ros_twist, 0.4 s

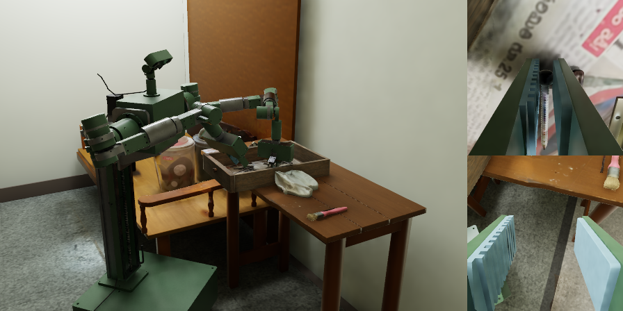R 454 -200 236, 29 57 -77, 89 -45 0, 39. L 469 226 24, 0 0 -100, -99 11 0, 9. Camera 944 -1614 804, -32 88 -34, 94 34 0

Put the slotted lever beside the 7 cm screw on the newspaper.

right_twist: {linear: {x: 0.000, y: 0.000, z: 0.000}, angular: {x: 0.00, y: 0.00, z: 0.00}}
right_gripper: {position: 0.038}
left_twist: {linear: {x: 0.001, y: 0.000, z: -0.001}, angular: {x: 0.00, y: 0.00, z: 0.02}}
left_gripper: {position: 0.024}
